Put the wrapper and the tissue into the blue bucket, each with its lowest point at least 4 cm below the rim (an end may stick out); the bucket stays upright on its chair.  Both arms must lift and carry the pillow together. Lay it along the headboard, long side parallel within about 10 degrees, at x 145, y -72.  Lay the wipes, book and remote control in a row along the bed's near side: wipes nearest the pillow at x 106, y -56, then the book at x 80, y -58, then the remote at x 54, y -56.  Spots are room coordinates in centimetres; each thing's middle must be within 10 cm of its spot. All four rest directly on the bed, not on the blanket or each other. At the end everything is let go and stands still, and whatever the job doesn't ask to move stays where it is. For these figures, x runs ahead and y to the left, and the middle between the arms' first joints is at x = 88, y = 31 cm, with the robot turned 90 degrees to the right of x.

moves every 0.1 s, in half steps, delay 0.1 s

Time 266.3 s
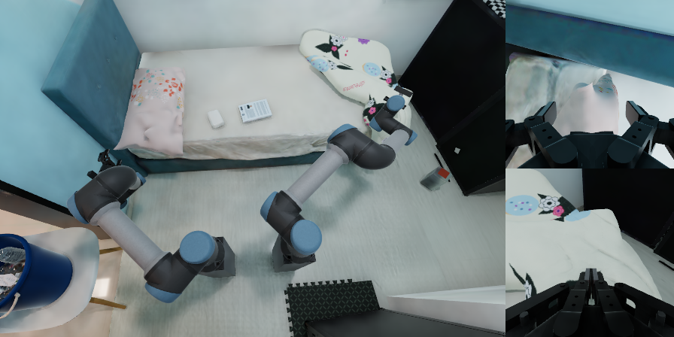C562 R707766500547564561579500438001 L293786423486526596471407521085

R508502503
R509502505
R506502504
R506504504
R505504502
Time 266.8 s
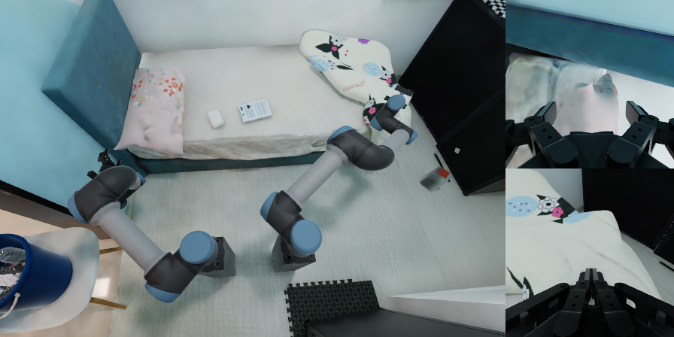C562 R708766501547564561579500438001 L293786423486526596471407521085

R505502502
R503502503
R503502503
R505504502
R504502505
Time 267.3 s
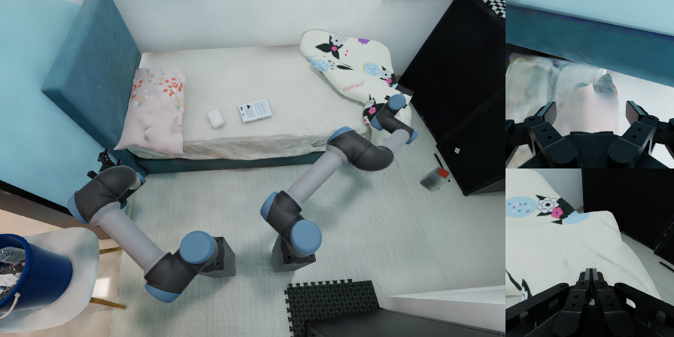C562 R709767502547564561579500438001 L293786423486526596471407521085

R504502505
R503502503
R503504503
R503504503
hold
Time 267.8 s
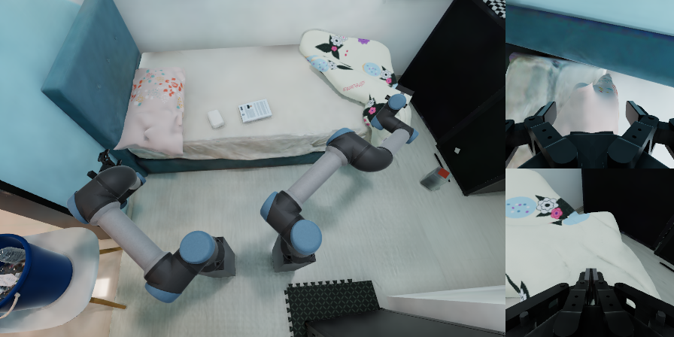C562 R709767503547564561579500438001 L293786423486526596471407521085

hold
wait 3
R500504500
R501506502
R501506502
R501504502
